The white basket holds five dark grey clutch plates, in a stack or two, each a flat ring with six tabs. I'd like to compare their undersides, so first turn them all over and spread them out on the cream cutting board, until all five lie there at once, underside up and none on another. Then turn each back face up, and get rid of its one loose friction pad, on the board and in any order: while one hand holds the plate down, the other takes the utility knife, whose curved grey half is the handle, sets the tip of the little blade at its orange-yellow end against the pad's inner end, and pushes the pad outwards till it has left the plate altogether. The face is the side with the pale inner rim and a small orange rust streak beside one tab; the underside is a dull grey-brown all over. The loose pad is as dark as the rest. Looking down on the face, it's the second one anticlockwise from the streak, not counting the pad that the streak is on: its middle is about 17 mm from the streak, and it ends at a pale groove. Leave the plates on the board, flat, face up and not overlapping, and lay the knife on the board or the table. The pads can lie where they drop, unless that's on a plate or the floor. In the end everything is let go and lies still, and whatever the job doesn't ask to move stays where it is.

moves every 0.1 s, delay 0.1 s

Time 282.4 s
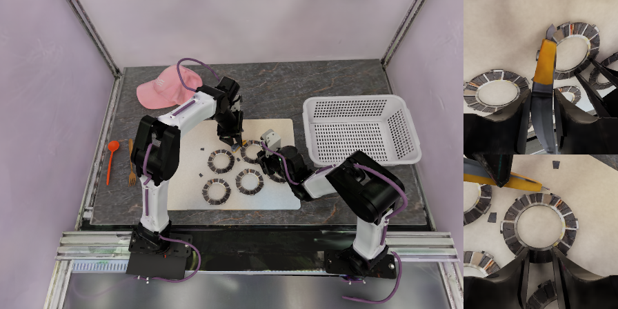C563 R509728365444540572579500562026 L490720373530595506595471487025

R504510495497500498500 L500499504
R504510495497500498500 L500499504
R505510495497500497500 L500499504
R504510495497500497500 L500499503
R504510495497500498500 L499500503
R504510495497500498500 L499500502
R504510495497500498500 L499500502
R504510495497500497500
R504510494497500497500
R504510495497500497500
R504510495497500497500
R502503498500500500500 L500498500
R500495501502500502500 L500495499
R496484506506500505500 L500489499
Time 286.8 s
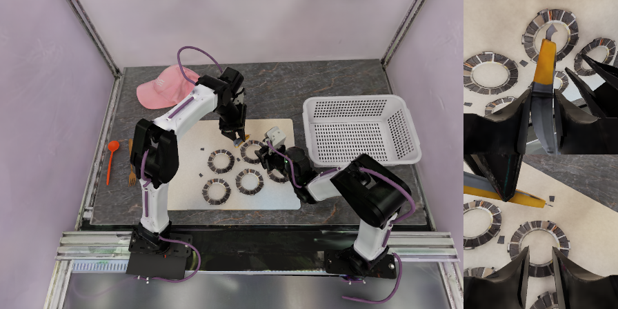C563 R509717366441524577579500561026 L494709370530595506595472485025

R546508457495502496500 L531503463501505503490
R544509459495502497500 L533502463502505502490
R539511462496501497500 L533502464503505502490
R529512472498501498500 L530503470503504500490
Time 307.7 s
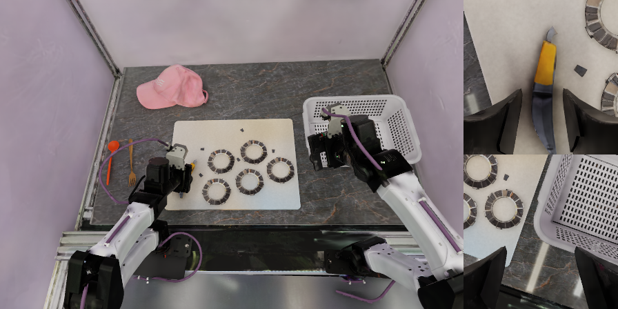C563 R553687347476571566594500534081 L444728347523566572596498471046

L493454532498493502536
L491449537497491502525
L488451536496489502500
L488459529495489502500
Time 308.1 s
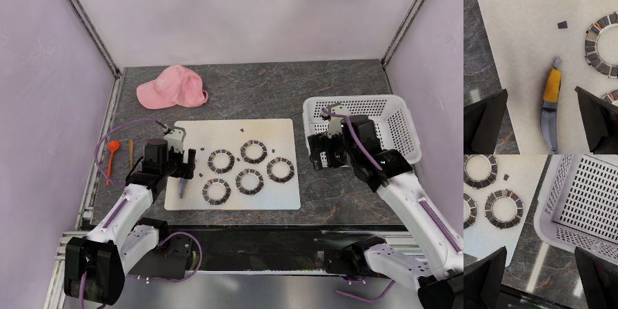C563 R553687347476571566594500534081 L443714359518568571597500476082

L488464525495489502500
L490478513495491501500
L492489505496493501500
L493496498497495500500
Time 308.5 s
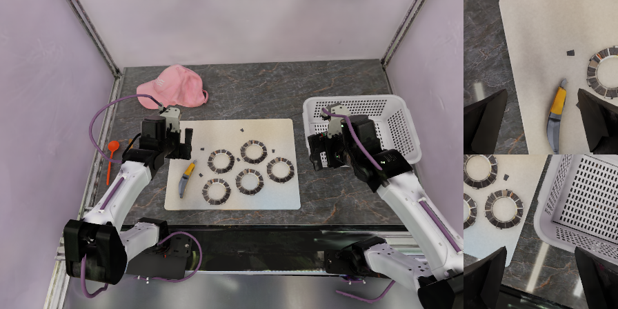C563 R553687347476571566594500534081 L441706365512570570598502482082

L494497498498496500500
L496495501500497499500
L496494503501497499500
L497493504
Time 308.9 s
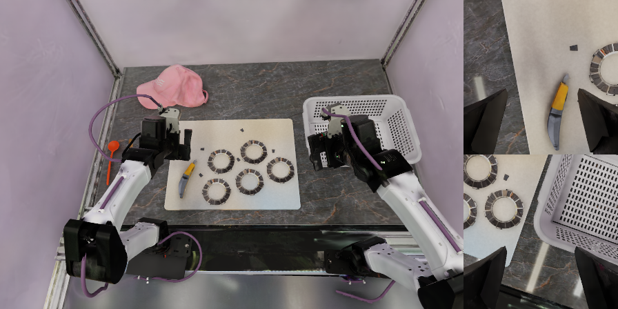C563 R553687347476571566594500534081 L440707364510572568599502483082

L498494503
L500495502
L500498501
hold
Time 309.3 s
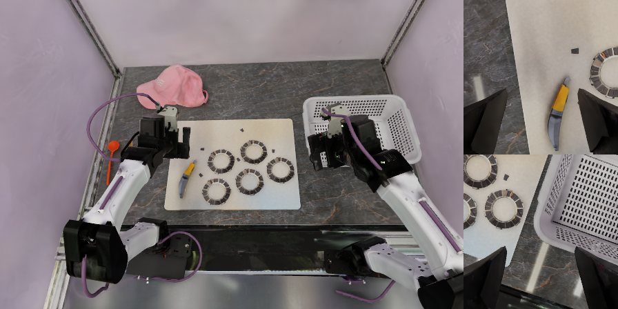C563 R553687347476571566594500534081 L440705365509572569599501485082

hold
hold
hold
hold
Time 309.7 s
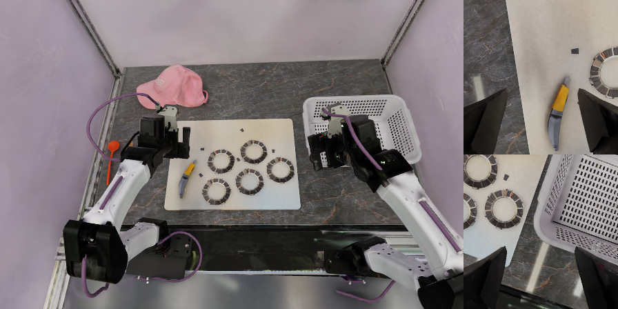C563 R553687347476571566594500534081 L440705365509571569599501485082

hold
hold
hold
hold
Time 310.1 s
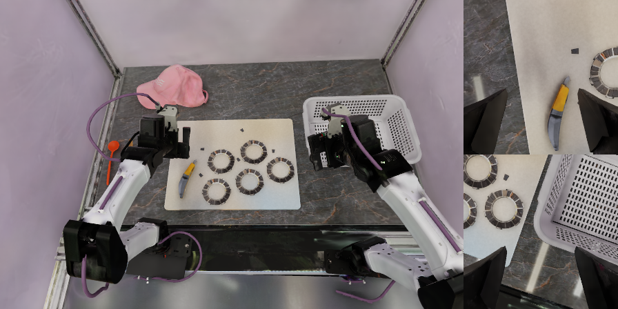C563 R553687347476571566594500534081 L440705365509571569599501485082

hold
hold
hold
hold
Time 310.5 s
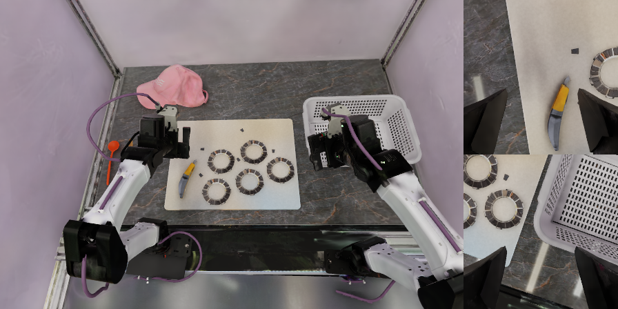C563 R553687347476571566594500534081 L440705365509571569599501486082

done
